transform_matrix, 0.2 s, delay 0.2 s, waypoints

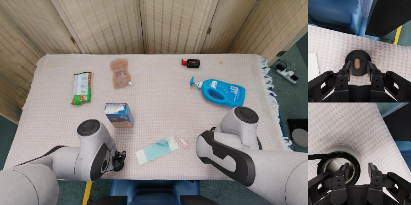R 301 -279 67, -18 6 -98, -81 56 18, 38. L 251 167 53, -25 -3 -97, -19 98 2, 29. Camera 196 -33 857, 41 2 -91, -1 -100 -2
right matrix: -0.556 -0.812 -0.178 0.301 -0.829 0.556 0.055 -0.279 0.054 0.178 -0.983 0.067; gripper: 0.038
left matrix: -0.949 -0.188 -0.251 0.251 -0.187 0.982 -0.030 0.167 0.252 0.019 -0.967 0.053; gripper: 0.029

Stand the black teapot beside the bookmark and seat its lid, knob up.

right matrix: -0.549 -0.819 -0.169 0.303 -0.835 0.547 0.064 -0.275 0.040 0.176 -0.984 0.047
left matrix: -0.950 -0.197 -0.242 0.251 -0.191 0.980 -0.046 0.163 0.246 0.003 -0.969 0.037; gripper: 0.030
